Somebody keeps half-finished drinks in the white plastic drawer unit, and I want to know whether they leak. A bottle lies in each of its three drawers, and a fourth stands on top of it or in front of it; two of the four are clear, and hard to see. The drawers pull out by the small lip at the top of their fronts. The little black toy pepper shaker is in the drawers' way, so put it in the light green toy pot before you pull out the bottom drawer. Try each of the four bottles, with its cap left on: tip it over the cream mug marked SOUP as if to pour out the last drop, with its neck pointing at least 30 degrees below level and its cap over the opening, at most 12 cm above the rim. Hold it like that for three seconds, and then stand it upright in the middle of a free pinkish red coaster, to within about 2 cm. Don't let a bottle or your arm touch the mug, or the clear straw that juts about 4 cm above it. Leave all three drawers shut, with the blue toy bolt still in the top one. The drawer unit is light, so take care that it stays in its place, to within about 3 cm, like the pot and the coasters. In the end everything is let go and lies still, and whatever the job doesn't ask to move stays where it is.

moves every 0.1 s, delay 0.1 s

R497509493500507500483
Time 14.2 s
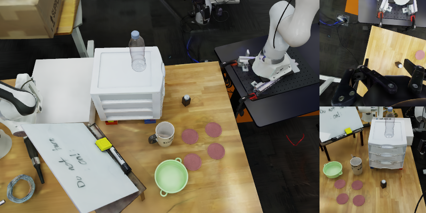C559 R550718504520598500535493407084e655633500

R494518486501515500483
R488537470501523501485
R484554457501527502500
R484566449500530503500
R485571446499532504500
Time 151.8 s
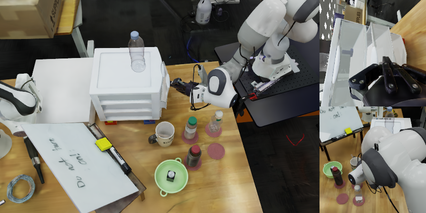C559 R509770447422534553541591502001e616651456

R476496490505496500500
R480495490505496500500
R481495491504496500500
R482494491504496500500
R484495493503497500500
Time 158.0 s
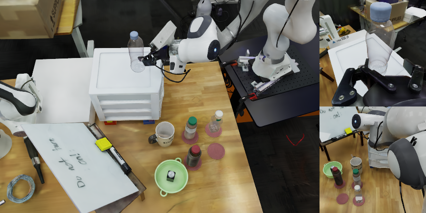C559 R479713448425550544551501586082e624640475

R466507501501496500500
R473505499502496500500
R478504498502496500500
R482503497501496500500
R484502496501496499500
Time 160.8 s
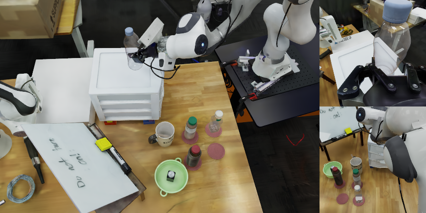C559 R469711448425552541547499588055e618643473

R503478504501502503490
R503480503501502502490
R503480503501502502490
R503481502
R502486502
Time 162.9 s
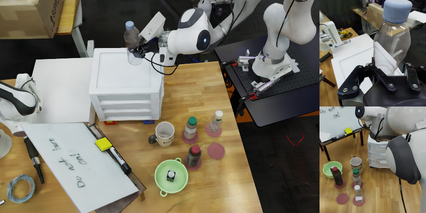C559 R470705449424550542549499587055e620642474

R502483487480508513490
R504484477472510518490
R508494463467511520490
R511504452464511521490
R516516441463510520490
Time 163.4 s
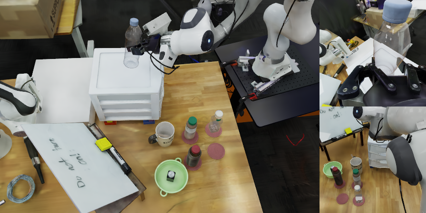C559 R470701443420546538555531577055e621642474

R518524434462509520490
R519532429461509519490
R519536426461508518490
R519539425461508518490
R518540426460507518490
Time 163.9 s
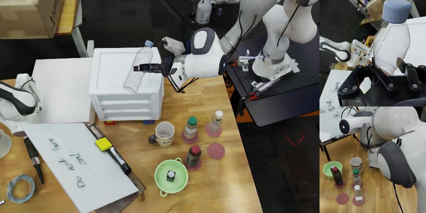C559 R477710417413540527549574546055e621644467

R516539430460507518490
R514538434460507518490
R510536440460507517490
R508535444460506517490
R505532451460505517490
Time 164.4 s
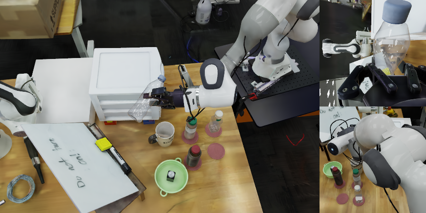C559 R485727392407532515532595499055e618650456

R503531456460505518490
R500527463460504518490
R499524468460503517490
R498518475461501517490
R497512480462500516490
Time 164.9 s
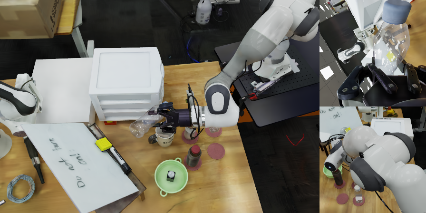C559 R488740378402518507512586451055e616659446

R497506486467499514490
R498501490472499512490
R498497493482499509490
R499495495490499506490
R500495496495500504490
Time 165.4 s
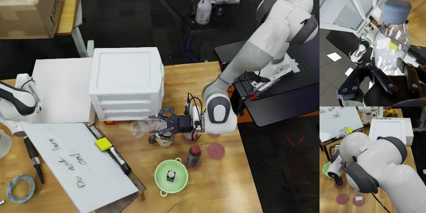C559 R487743374400506502502565424055e614664441

R500495496497500503490
R500496497498500503490
R500496497
R500498497
R500499498
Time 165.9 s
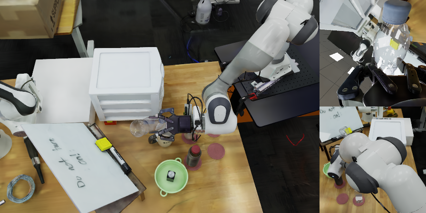C559 R487742374400503501501562422055e614665441

hold
hold
hold
hold
hold
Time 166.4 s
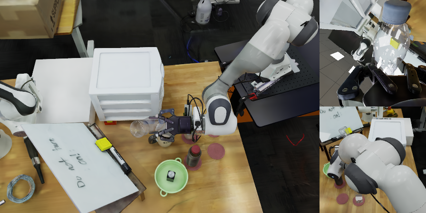C559 R487742373400502501500562422055e614665440

hold
hold
hold
hold
hold
hold
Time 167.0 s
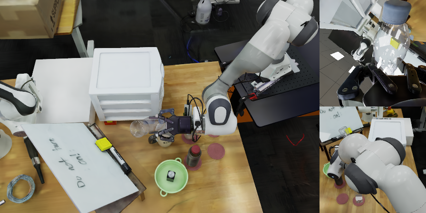C559 R487742373400502501500562422055e614665440

hold
hold
hold
hold
hold
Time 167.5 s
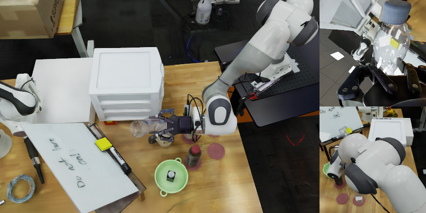C559 R487742373400502501500562422055e614665440

hold
hold
hold
hold
hold
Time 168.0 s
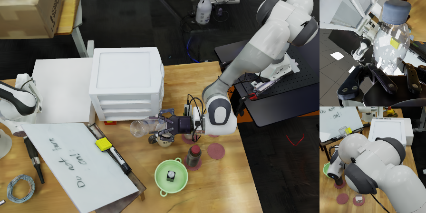C559 R487742373400502501500562422055e614665440

hold
hold
hold
hold
hold
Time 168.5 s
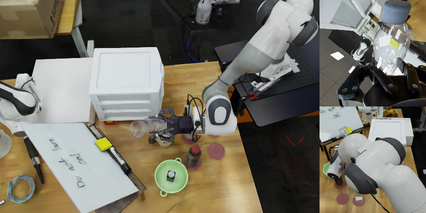C559 R487742373400502501500562422055e614665440

hold
hold
hold
hold
hold
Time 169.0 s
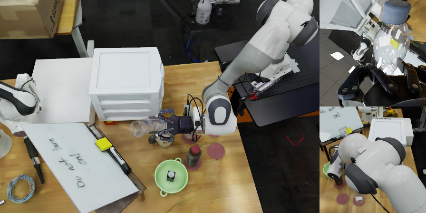C559 R487742373400502501500562422055e614665440

hold
hold
hold
hold
hold
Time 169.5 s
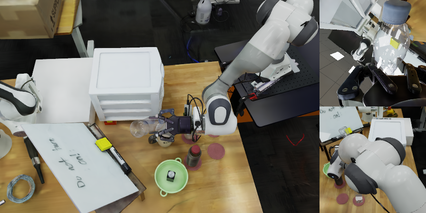C559 R487742373400502501500562422055e614665440

hold
R503489500506499499490
R505478500512498499490
R521477497523495498490
R537479495531492497490
R560489493537490496490
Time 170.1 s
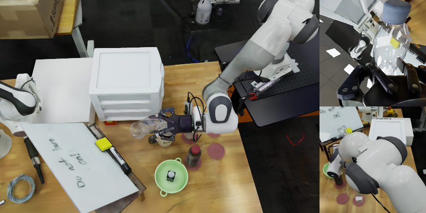C559 R488739372400504499503572430055e616662441

R575497492539488496490
R586502493540486497490
R590505494540485497490
R589506497540485498490
R586505499540485498490
